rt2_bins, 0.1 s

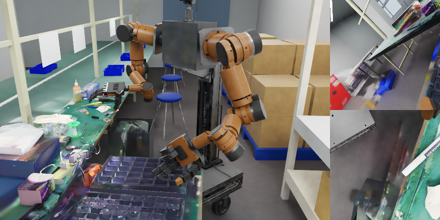R 387 -445 66, 4 -11 -99, -35 93 -12, 150, tips -95 -46 167, -185 -207 115, -160 -231 111, -38 -91 42, -19 -109 34. L 578 510 40, 87 31 -37, 30 -95 -9, 151, tips -94 46 167, -183 208 115, -160 232 111, -37 91 42, -18 109 35. Base. Camera 1265 1402 766, -56 -75 -34, -80 60 0

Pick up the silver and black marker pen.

0 128 128 128 128 128 128 0 128 128 128 128 128 128 128 128 128 128 128 128 128 128 128 128 128 128 128 128 128 0 128 128 128 128 128 128 128 128 128 128 128 128 128 128 128 131 126 129
